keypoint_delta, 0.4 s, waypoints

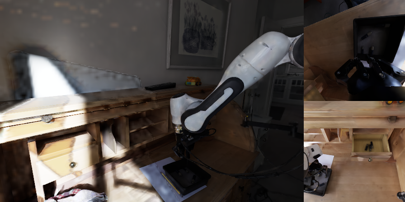R 176 453 693, 18 98 10, -86 20 -47, 26. Camera 539, 0 21 98, 100 0 0

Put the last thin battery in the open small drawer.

R502564498503499501495501497
